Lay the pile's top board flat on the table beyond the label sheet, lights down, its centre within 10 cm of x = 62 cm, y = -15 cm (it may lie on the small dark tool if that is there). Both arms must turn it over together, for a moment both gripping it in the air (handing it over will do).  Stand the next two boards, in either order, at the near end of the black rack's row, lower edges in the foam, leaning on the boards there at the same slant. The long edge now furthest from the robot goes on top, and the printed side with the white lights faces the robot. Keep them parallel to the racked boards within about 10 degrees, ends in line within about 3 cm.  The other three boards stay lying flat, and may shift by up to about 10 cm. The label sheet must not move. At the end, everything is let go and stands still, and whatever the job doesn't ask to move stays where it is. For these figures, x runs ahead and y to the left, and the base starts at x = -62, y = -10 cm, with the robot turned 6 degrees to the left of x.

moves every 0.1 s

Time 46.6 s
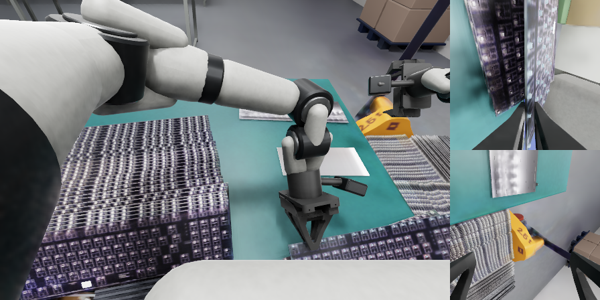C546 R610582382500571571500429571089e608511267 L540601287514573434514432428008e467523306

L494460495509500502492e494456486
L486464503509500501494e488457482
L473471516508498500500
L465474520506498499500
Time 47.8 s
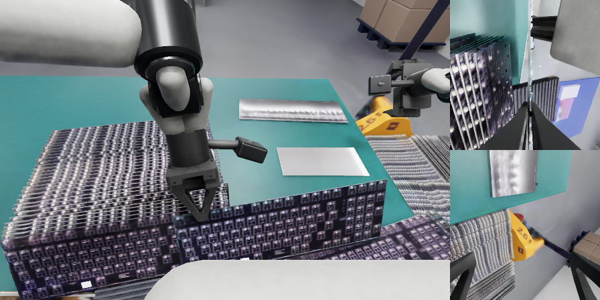C546 R610582382500571571500429571089e607511267 L487582291513588454515452414004e427499265

L436494488509498502496
L437495487510498502496
L438494485511499501496
L437494484512498501496
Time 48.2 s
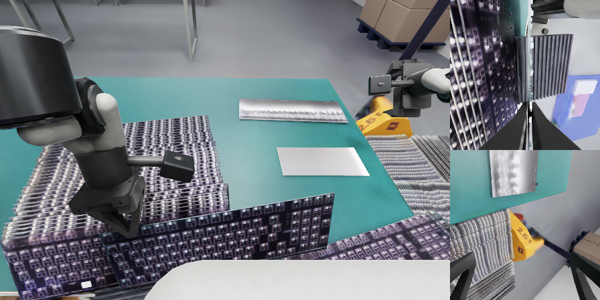C546 R610582382500571571500429571089e607511267 L462582284511593465515464408004e421502230

L437494483511498502496
L437495483510498502496
L440497485508497501496
L440499487506496501496
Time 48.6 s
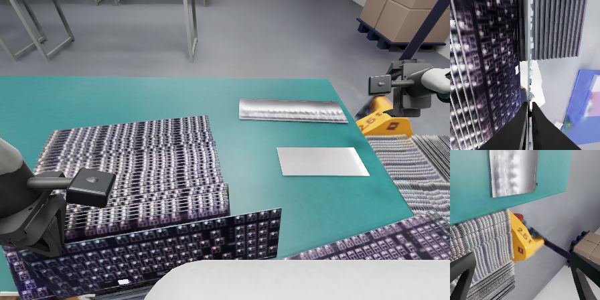C546 R610582382500571571500429571089e608511267 L438581278510597477515476404004e426516200

L451499488504497501496
L460499489502497501496
L472499493
L480499495e506489498
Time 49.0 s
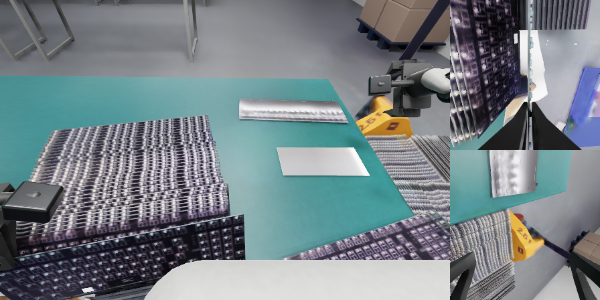C546 R610582382500571571500429571089e608511267 L426582275510597480517478404004e430519194

L488496498e504488500
L493499498
hold
hold
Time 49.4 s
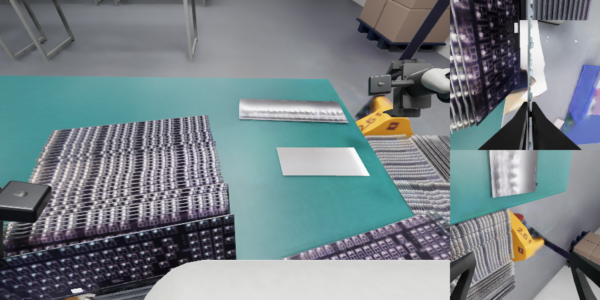C546 R610582382500571571500429571089e608511267 L423581274509597480518478404004e431516194

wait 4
L500502502499500500496
L500506503497501500496
L499511506495501500496
L499515507493500500496e487477528
L498513505494499501496e490479524
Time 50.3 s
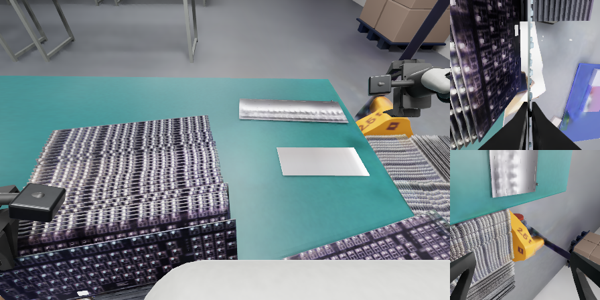C546 R610582382500571571500429571089e608511267 L424586276509596473516472405004e428512201

L499511503496500501496
L499507503
L498505503
L497502503
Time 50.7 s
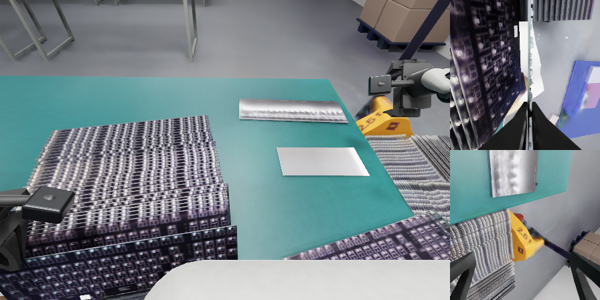C546 R610582382500571571500429571089e608511267 L424588276508595470515469406004e426509205

L496501503
L496501503
L496501503
L496500503
L497500503
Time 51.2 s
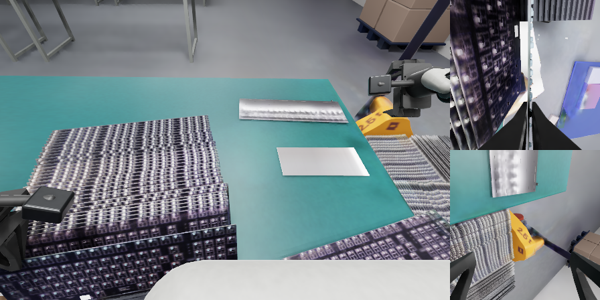C546 R610582382500571571500429571089e608511267 L424588276509595470516469406004e426509205

L497500502
L498500502
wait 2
L499493501
L500487500
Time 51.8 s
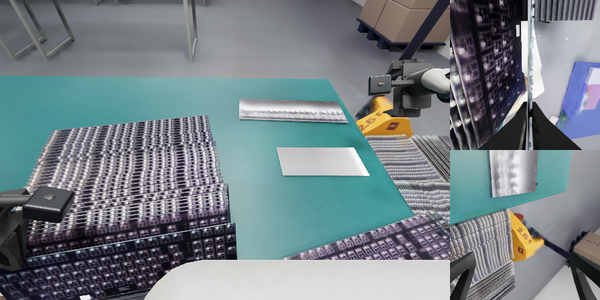C546 R610582382500571571500429571089e608511267 L424588276509595470516469406004e426509205

L499487503
L499489508
L500495507
L499499506
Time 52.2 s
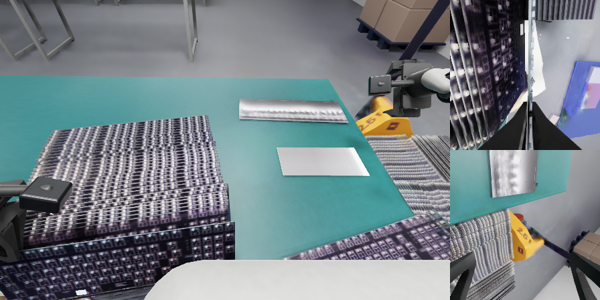C546 R610582382500571571500429571089e608511267 L423586279508595471516470406004e425508206

L499504502e499492507
L500506500e500492506
L502507499
L503507497
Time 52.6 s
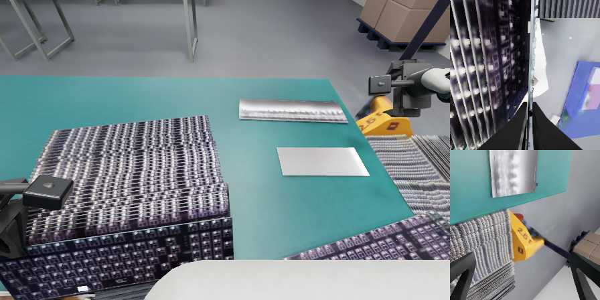C546 R610582382500571571500429571089e608511267 L422587280508596472517471406005e425506209

L502504498
L503502497
L503502496
L503502496
L503502496
L503502497
L503502497
L502502496
L502502496
L503502496
L503502497
L503502497
L503502496
L503499495
L503496495
L503494494
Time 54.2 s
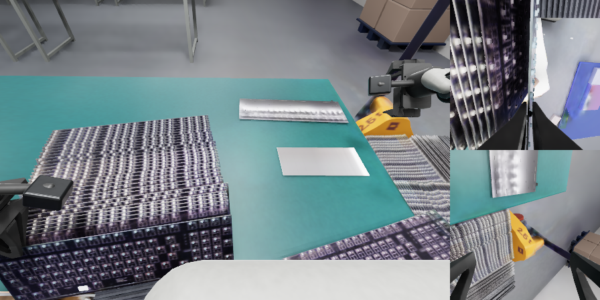C546 R610582382500571571500429571089e608511267 L422588280508596473518472406005e425506208

L505493491
L505495491
L504497492
L503498494
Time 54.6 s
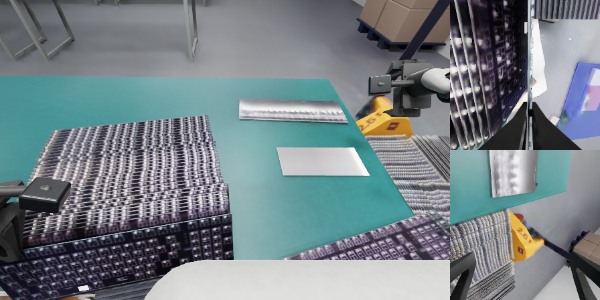C546 R610582382500571571500429571089e608511267 L422587279509596473518472406004e426507206

L503498495
L503498495
L503498495
L503498495
L503499497
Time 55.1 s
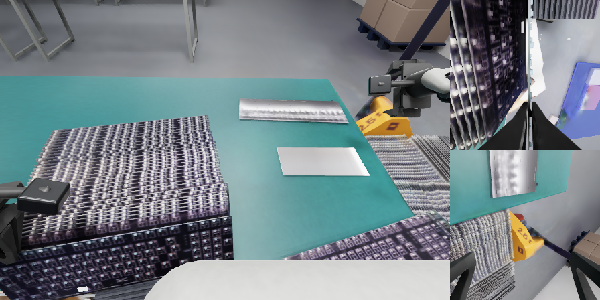C546 R610582382500571571500429571089e608511267 L423586278509596472518471406004e426507206

L503499498
L502500499
L500500499
hold
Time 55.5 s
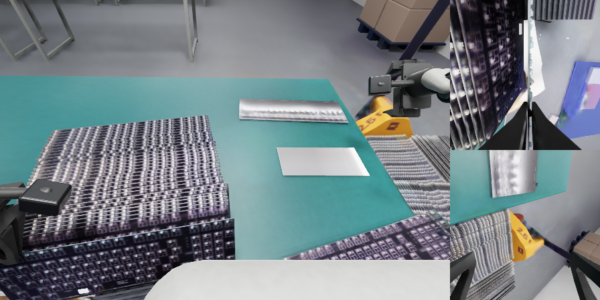C546 R610582382500571571500429571089e608511267 L423586278509595471517470406004e426507206

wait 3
L500501500
L500502501
L500503501
L500505501
L499506501
L499506501
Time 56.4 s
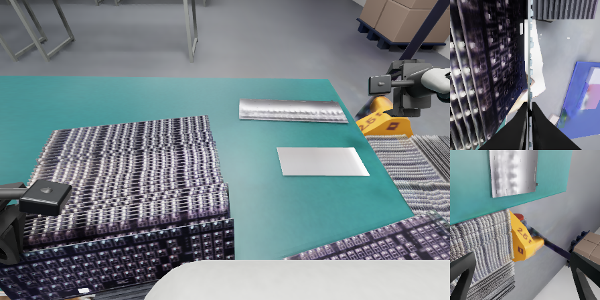C546 R610582382500571571500429571089e608511267 L423587278508595471517470406004e426507206

L500505501
L500504501
L499502501
L499502501
L499502501
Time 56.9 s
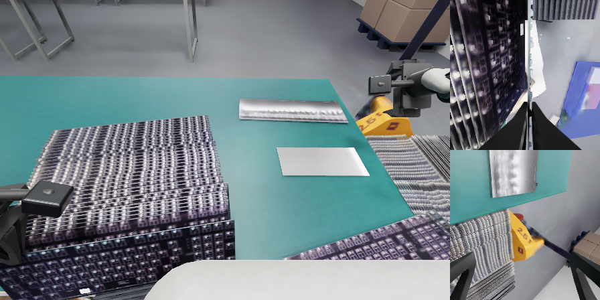C546 R610582382500571571500429571089e608511267 L423587278508595471516470406004e426507206

L499502501
hold
hold
hold
L499501501501500500526
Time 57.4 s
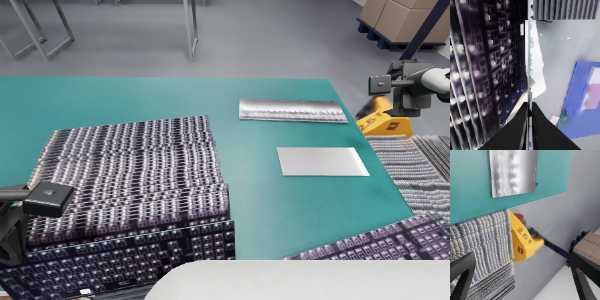C546 R610582382500571571500429571089e608511267 L423588278508596472516471406007e426507207

L499501502501500500526
L500500500499500500520
L501499501
L500497502
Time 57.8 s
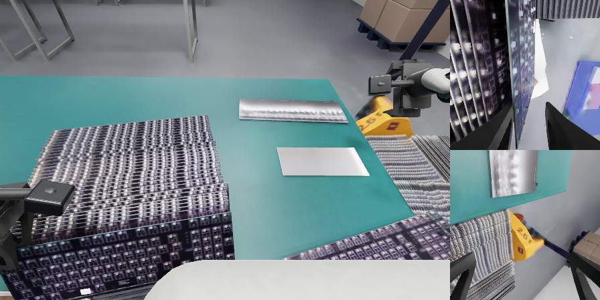C546 R610582382500571571500429571089e608511267 L423588279508596472516471406029e425507207

L499494504
L499488505501499499500
L499481507504499500500
L499478505506500501500
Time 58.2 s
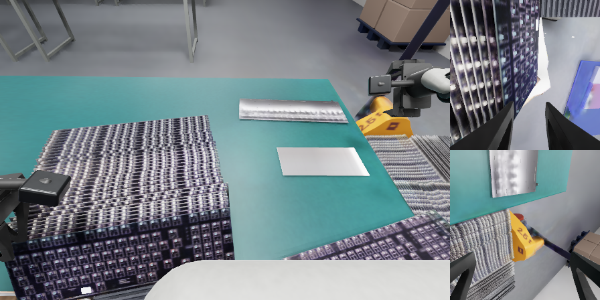C546 R610582382500571571500429571089e608511267 L422585281507596474517473405029e425506208

L500478503507500500500e510498485
L502480502506501500500e509497488
L503485501504500500500
L504491500503500499500
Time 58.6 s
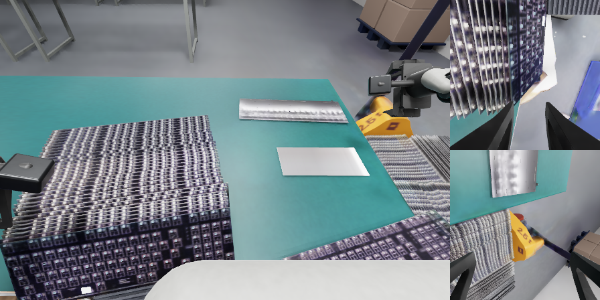C546 R610582382500571571500429571089e608511267 L421577283506598483518482403029e428506203

L504492501503501499500
L503494501
L504496500
L504497500
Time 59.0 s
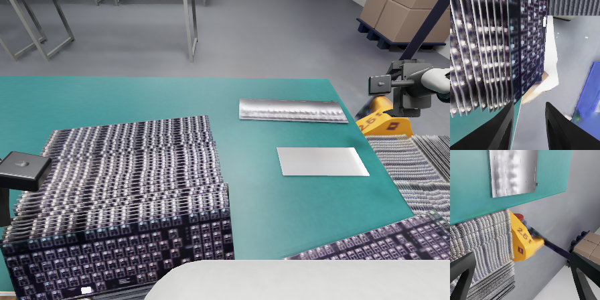C546 R610582382500571571500429571089e608511267 L421576283506599484518484403029e429507202

L504497500
L503497500
L503497500
L503498500
L502499499
hold
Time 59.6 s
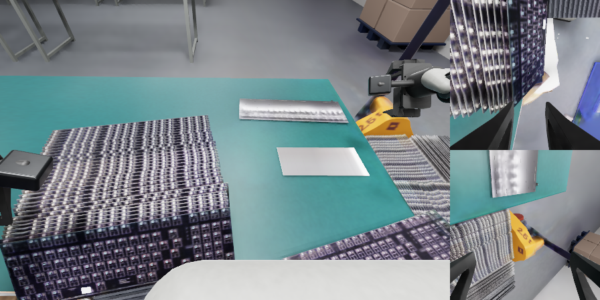C546 R610582382500571571500429571089e608511267 L421576283506599485517484403029e429507201

hold
hold
hold
hold
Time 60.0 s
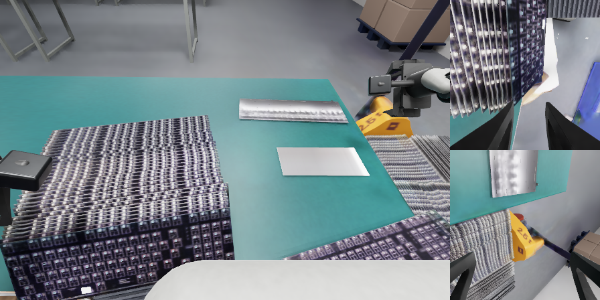C546 R610582382500571571500429571089e608511267 L421576283506599485517484403029e429507201

hold
hold
hold
hold
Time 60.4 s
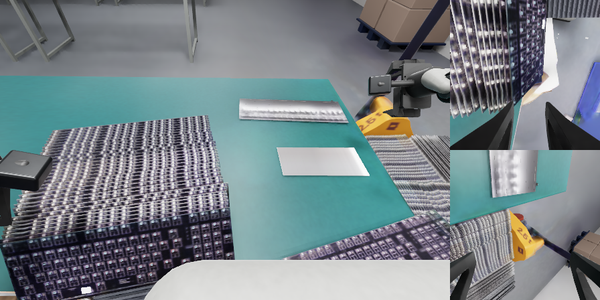C546 R610582382500571571500429571089e608511267 L421576283506599485517484403029e429507201

hold
hold
hold
hold
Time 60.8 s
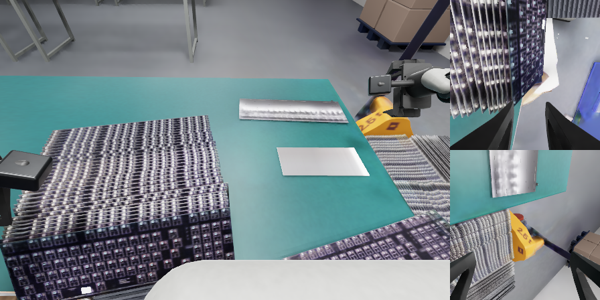C546 R610582382500571571500429571089e608511267 L421576283506599485517484403029e429507201

done
